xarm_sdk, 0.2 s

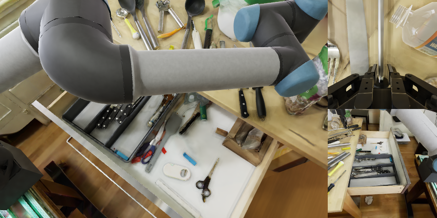R 764 -436 251, 0 1 -100, 61 -79 -1, 19. Camera 241 -459 833, 35 29 -89, 65 -76 0
arm.set_servo_cartesian([763.7, -435.5, 250.8, -179.7, -0.2, 37.9])
arm.set_gripper_position(192)

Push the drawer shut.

arm.set_servo_cartesian([763.0, -435.0, 251.5, -179.7, -0.2, 37.9])
arm.set_gripper_position(242)
